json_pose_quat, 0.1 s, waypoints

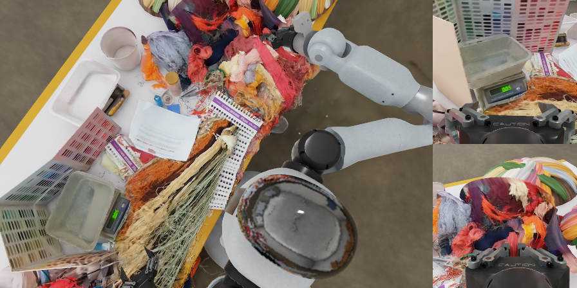R 310 -563 357, 68 -28 -68, -36 -93 3, 12. L 297 329 203, 78 -22 -58, -26 -96 2, 101. Camera 134 46 1265, 12 -19 -97, -85 -53 0
{"right": {"position": [0.310, -0.563, 0.357], "rotation": [0.086, 0.901, -0.165, 0.392], "gripper": 0.012}, "left": {"position": [0.297, 0.329, 0.203], "rotation": [0.068, 0.882, -0.114, 0.452], "gripper": 0.101}}

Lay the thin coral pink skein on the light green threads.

{"right": {"position": [0.291, -0.551, 0.467], "rotation": [0.047, 0.879, -0.094, 0.465], "gripper": 0.000}}
